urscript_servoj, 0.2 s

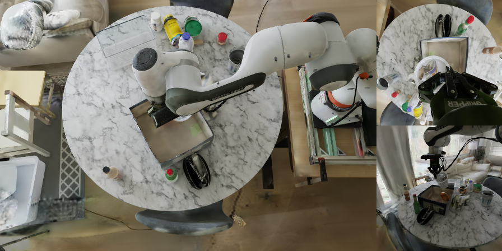R joints 10 38 -4 -66 8 98 68, 704 117 263, -12 8 -99, 89 45 -7, 6. Camera 633 463 1232, 0 -30 -95, -100 0 0
servoj([0.1768, 0.6644, -0.0713, -1.1519, 0.1336, 1.7169, 1.1883])
rq_move(238)

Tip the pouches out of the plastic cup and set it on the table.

servoj([0.2780, 0.6580, -0.1255, -1.2033, -0.0604, 1.8511, 1.1685])
rq_move(255)
